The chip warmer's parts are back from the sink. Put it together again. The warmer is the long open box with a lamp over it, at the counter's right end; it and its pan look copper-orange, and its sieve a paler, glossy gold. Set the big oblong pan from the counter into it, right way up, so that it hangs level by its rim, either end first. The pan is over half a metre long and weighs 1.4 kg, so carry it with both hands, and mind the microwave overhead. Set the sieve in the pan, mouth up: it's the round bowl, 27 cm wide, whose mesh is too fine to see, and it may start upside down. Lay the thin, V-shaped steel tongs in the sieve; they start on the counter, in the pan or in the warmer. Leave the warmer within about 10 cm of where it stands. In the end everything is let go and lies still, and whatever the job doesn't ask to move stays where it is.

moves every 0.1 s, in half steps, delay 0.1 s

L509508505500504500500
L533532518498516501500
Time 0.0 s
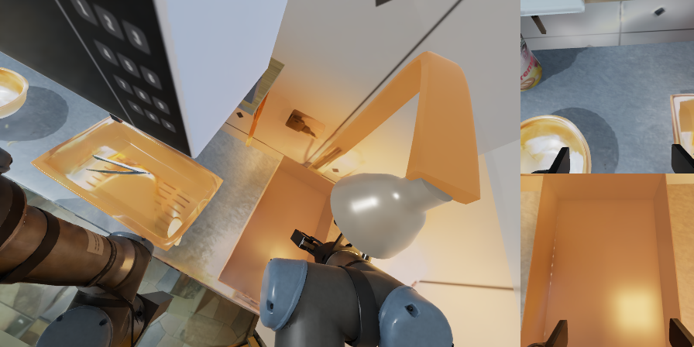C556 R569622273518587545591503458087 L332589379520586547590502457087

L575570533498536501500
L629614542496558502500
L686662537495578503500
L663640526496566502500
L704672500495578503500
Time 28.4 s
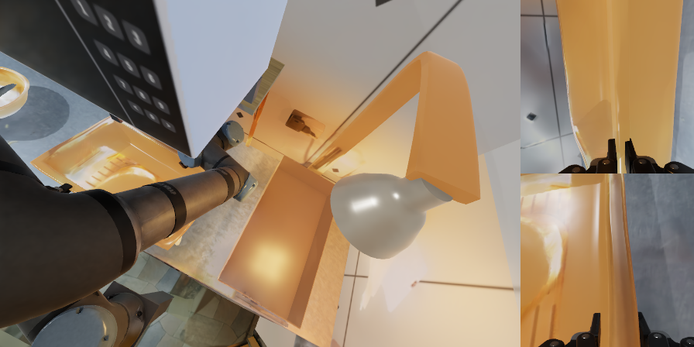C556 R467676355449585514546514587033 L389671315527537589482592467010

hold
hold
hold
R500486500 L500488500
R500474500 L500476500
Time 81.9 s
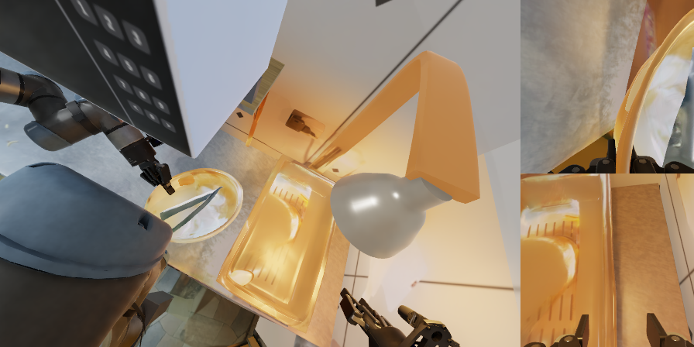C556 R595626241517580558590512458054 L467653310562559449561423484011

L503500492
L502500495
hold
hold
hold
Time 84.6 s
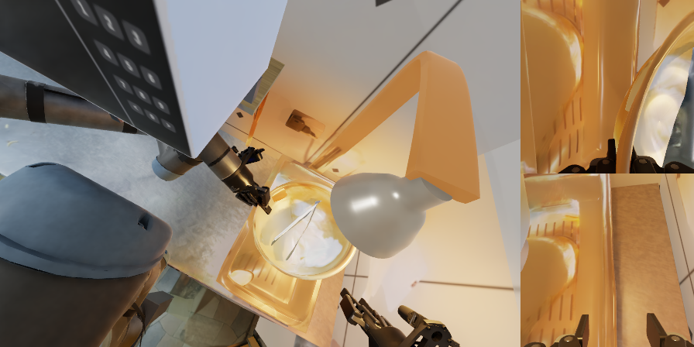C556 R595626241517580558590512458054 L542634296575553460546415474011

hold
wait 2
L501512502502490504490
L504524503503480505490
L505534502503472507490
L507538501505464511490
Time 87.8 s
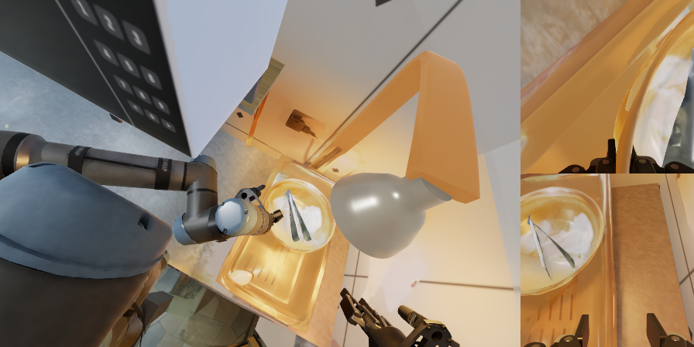C556 R595626241517580558590512458054 L552661295552583521574444538011

L500502500499498503533
L500502500500500500533
L499502498500500500527
L499504498500500500511
hold
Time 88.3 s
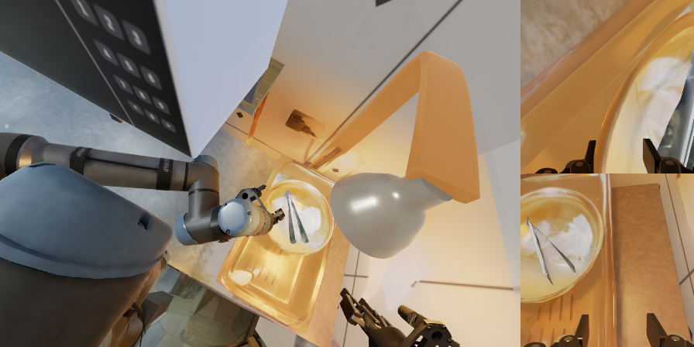C556 R595626241517580558590512458054 L553661295551583522574445538044

hold
hold
hold
hold
hold
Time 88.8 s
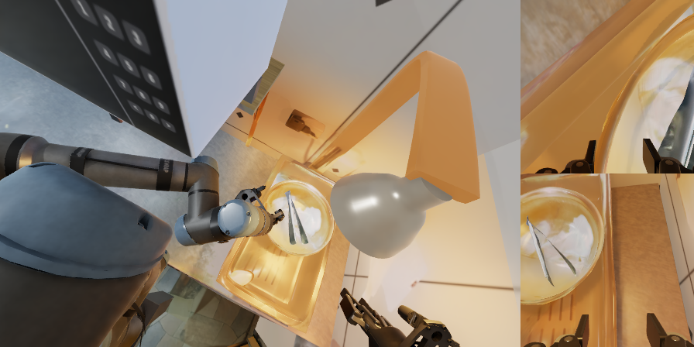C556 R595626241517580558590512458054 L552662295551583522574445538044

hold
L496484500
L490468498
L487452495
L484438494
L486428493496500491540
L488422493491500482540
L492420493485500469540
L496420497481500460540
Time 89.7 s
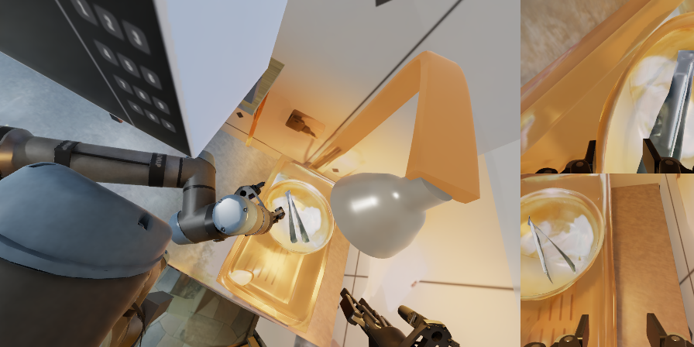C556 R595626241517580558590512458054 L550652294554581520572442539053

L497438499484500468534
L498456501489500477519
L498472501493500486505
L499484503497500493500
L499488503
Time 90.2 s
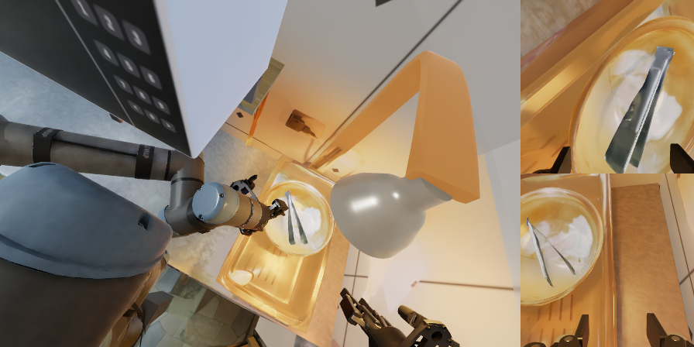C556 R595626241517580558590512458054 L550646293565575515563436543087

L501492502
L501496502
hold
hold
hold
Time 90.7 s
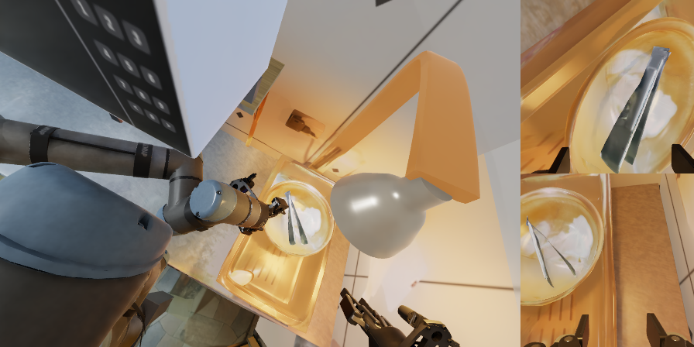C556 R595626241517580558590512458054 L550644294566574514563436544087

hold
hold
L499504498
L499506498
L499506498
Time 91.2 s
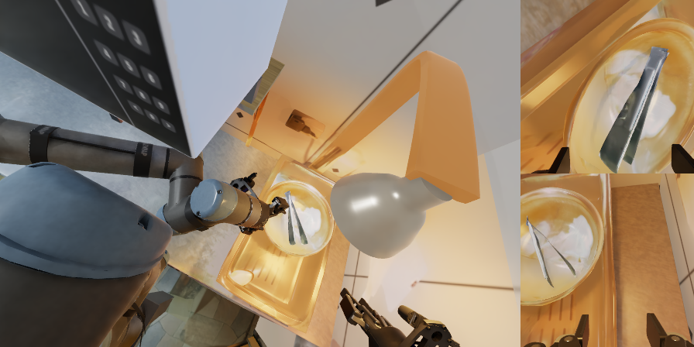C556 R595626241517580558590512458054 L550644294566574515563436544087

L499504498
hold
hold
hold
hold
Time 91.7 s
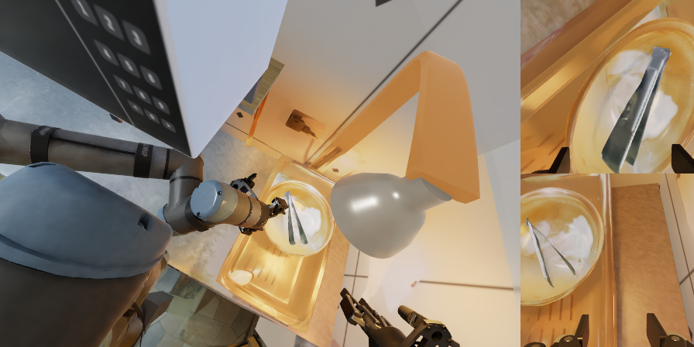C556 R595626241517580558590512458054 L550645294565574515563436544087

hold
hold
hold
hold
hold
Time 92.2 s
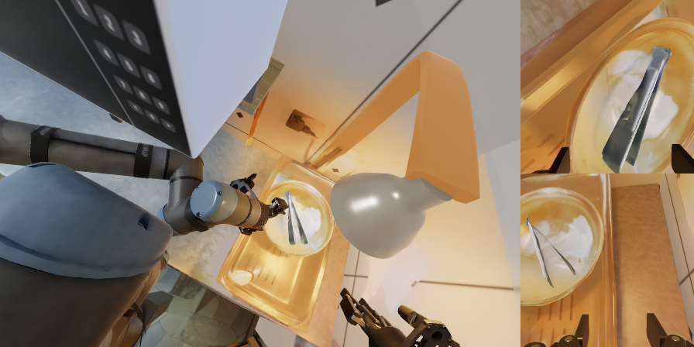C556 R595626241517580558590512458054 L550645294566574515563436544087

hold
hold
hold
hold
hold
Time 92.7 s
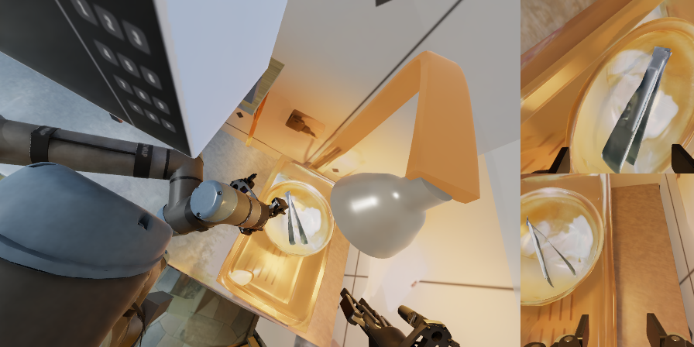C556 R595626241517580558590512458054 L550645294566574514563436544087

done
